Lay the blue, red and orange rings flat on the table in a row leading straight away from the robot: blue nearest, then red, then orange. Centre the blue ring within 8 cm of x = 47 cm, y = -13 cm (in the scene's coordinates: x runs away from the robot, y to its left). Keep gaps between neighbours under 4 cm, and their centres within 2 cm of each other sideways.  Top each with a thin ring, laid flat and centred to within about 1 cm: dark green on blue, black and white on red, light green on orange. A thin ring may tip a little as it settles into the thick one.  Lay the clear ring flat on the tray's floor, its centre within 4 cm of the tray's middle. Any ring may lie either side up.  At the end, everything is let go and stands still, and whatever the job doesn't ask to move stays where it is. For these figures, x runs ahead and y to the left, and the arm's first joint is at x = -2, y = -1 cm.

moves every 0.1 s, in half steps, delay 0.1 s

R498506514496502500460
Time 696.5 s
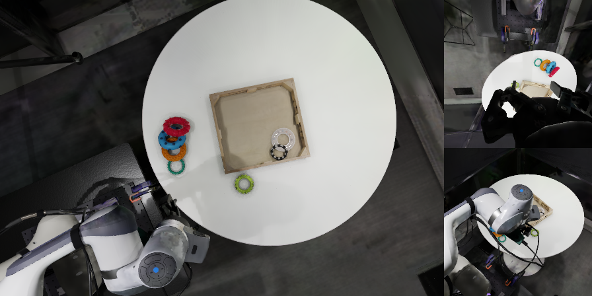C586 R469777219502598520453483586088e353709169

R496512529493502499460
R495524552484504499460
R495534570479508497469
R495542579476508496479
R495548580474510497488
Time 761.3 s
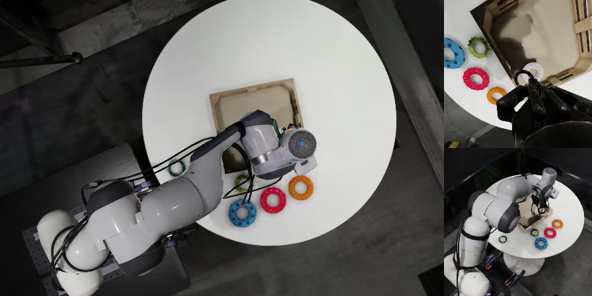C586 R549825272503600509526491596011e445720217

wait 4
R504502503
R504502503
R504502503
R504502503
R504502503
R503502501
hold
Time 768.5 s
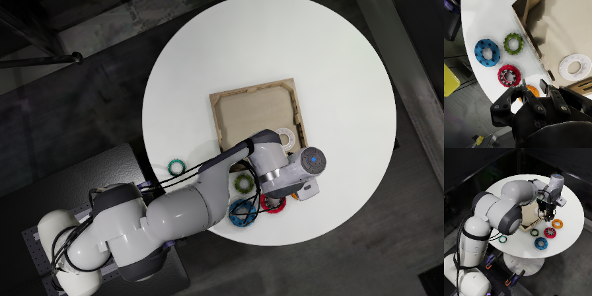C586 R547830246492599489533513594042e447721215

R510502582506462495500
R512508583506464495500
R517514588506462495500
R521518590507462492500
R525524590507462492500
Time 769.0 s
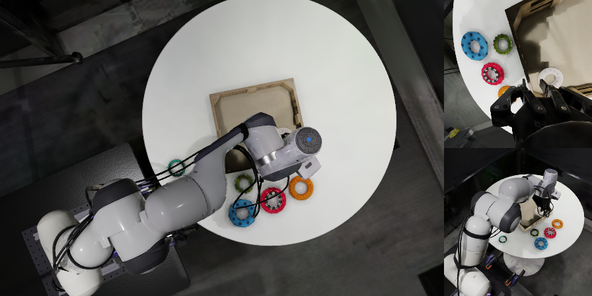C586 R546829262494600493509507599042e447723218

R525528586507464492500
R522524563505474493500
R522526554505476493500
R521524547503478492500
R521522546503480492500
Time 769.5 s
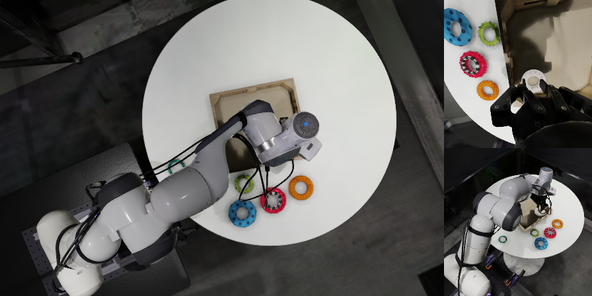C586 R547832274496600497490503599042e450728222

R520520544503482492500
R519516533503488492500
R516516528501490493500
R517514525501490493500
R515514526501490493500
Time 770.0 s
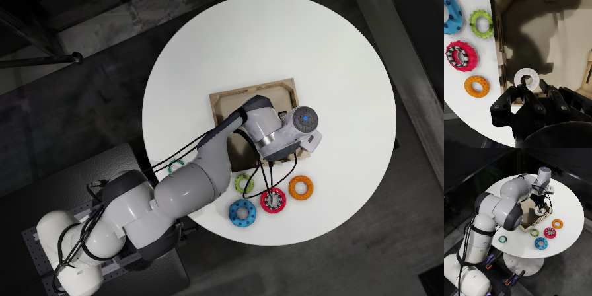C586 R548835280496600499482500598042e451731223

R515514526501490493500
R514514529501490493500
R515514526501490493500
R515512521500492491500
R514510515500496491500
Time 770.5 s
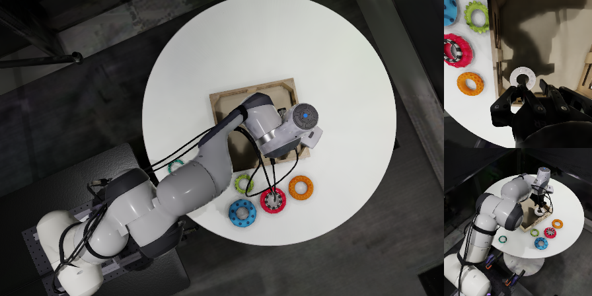C586 R548836283496600500476499597042e452733224

R513508512500496491500
R512506510498498492500
R511506508499498494500
R511506508499498494500
R510506506499498494500
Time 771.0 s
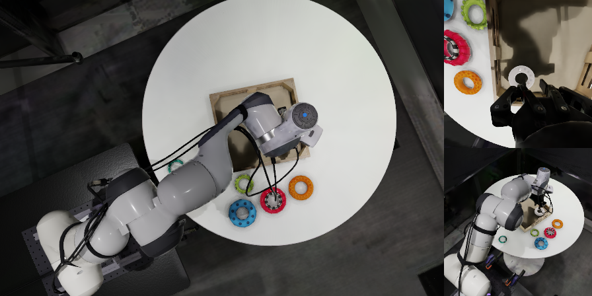C586 R549837284498600501475499597042e452733224

R506504504
R504502498
R503500496
R502500495
R500498496
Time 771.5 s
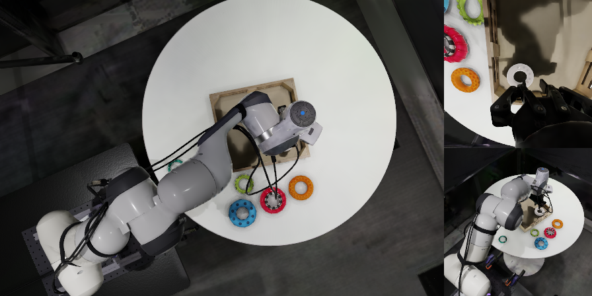C586 R550838285500600501474499597042e452734225

hold
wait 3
R497512499
R497524499
R497538499
R497546499
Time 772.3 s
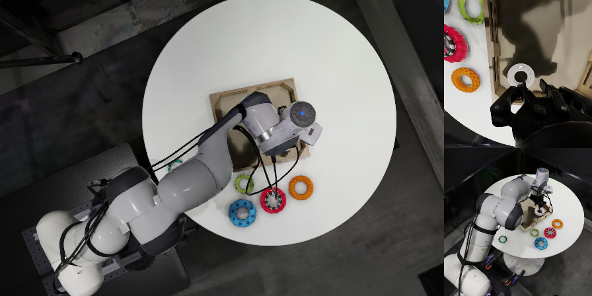C586 R550839285500600500474500597042e453734225

R497544499
R497538499
R499526498
R499518498
R499510498
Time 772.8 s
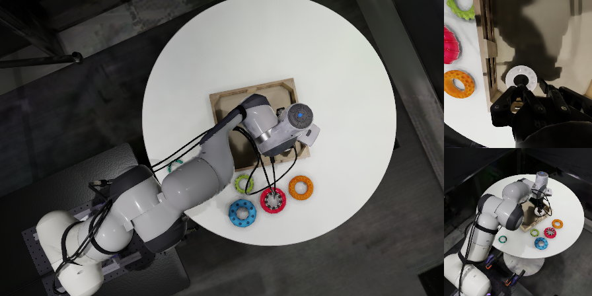C586 R550845285500600500474500597042e454737226

R498506501
R498504501
R498504501
R497504499
R497504499
R497504499500502500460
R497504499500502500460
R500502500500500500460
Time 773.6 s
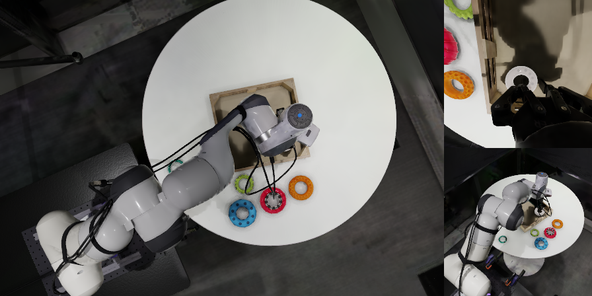C586 R550846285500600500475500597035e454737226

R500502500500500500470
R500500500500500500477
R500500500500500500477
R500500500500500500477
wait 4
R500488500
R500478500
R500458500
R500440500
R499444498
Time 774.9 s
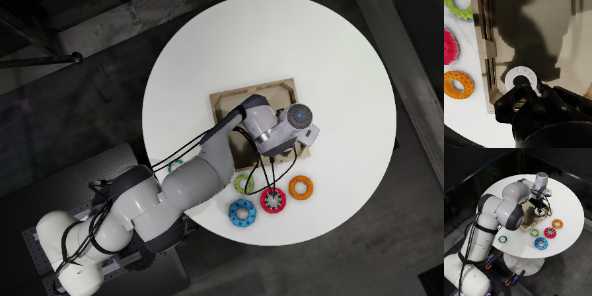C586 R551845285501600501475500597023e454737226

R494456496
R491472496
R488482495
R488486495496500506490
R488486495496500506490
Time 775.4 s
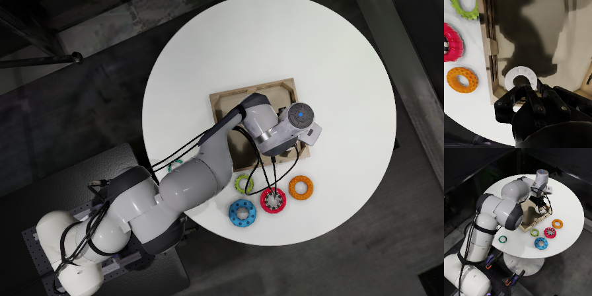C586 R551841285502600501475499597023e453735226

R492486497
R497488499
R498492501
hold
hold
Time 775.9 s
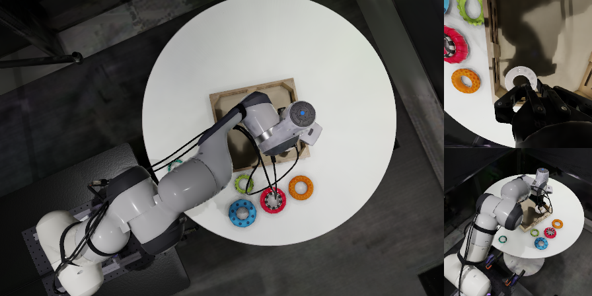C586 R550839285500600500475500597023e453734226

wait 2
R487500509
R472496516
R449498528
R428498536
R416500538
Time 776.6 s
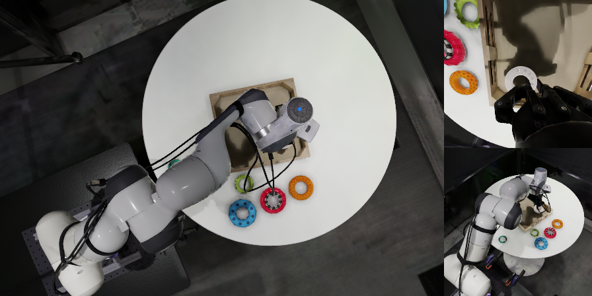C586 R547839287499600499475501597023e451733227

R416502538
R437502522
R444506517
R453508512
R455510513
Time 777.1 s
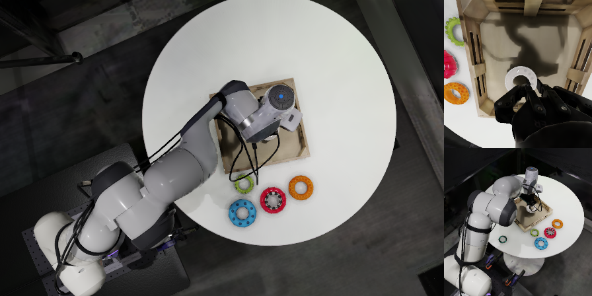C586 R534839294498600498475501597023e446729229

R463508512
R473514509
R482518504504500496490
R487520502504500496490
R489518501
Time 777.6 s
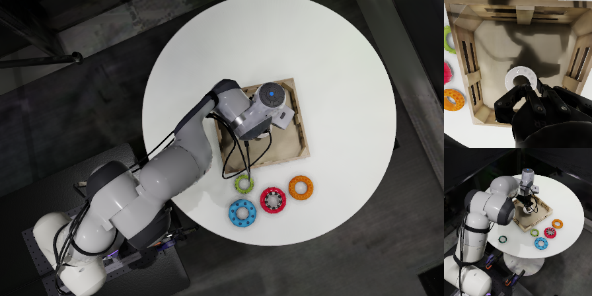C586 R529842296498600498475501597023e444727229

R492518502
R495518503
R497516504
R498516505
R500516504
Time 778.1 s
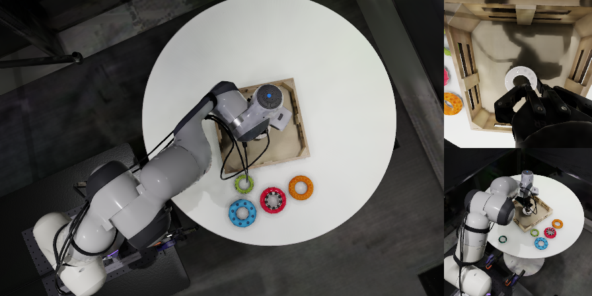C586 R528844296498600499475501597023e444727229

R501514506
R501514506
R501512506
R501512506
R503510505
R503510505
R503508505503500496515
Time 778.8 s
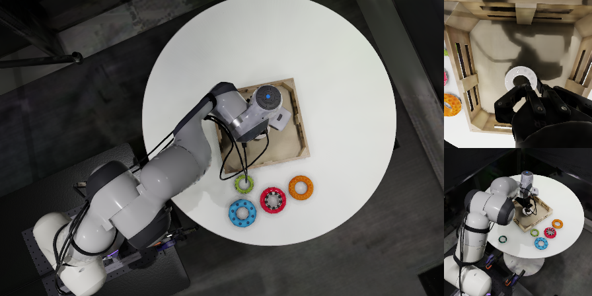C586 R528845296499600499475500597023e444727229

R502506504501500497515
R501504502500500500515
R502502499500500500509
hold
hold
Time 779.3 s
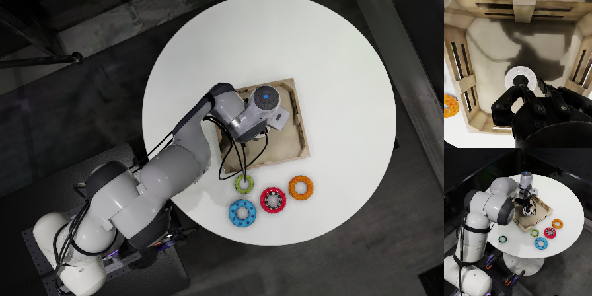C586 R528846297500600500475500597038e444727229

hold
hold
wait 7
R501480502
R501460502
R483440493
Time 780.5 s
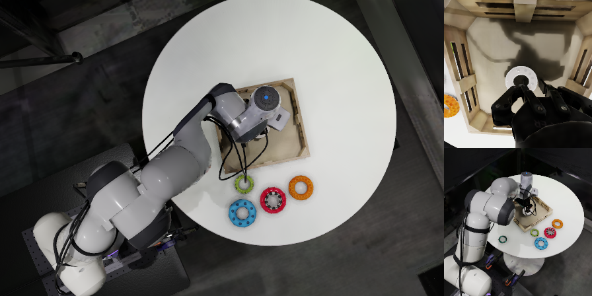C586 R528846297500600500475500597038e444726229

R463426480
R435428463
R411436448
R395446438496500504491
R389450435497500504491
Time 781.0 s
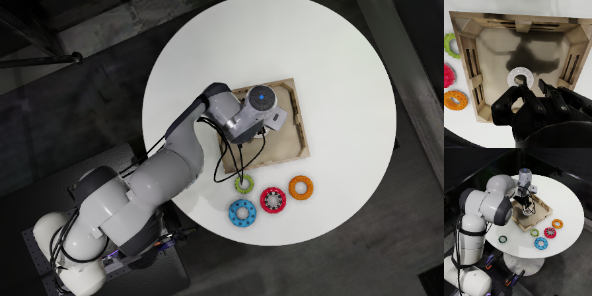C586 R524837295501600501475499597036e439720226

R388456433498500501493
R389460435
R389468435
R389474435
R390480436
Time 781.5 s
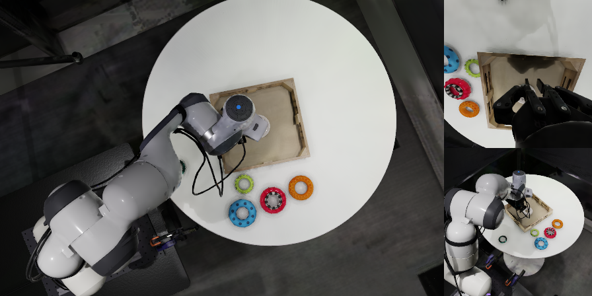C586 R507831286500600500474500597028e428709218

R390486436
R391492438
R391494438
R392500440
R394502441
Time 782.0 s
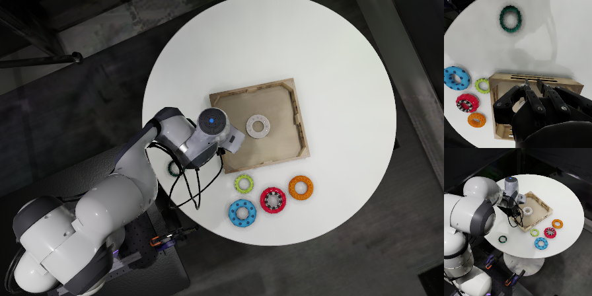C586 R491832277500600499473501596028e417702211

R395506443
R396508444
R396508444
R400508447
R424502460504504500500
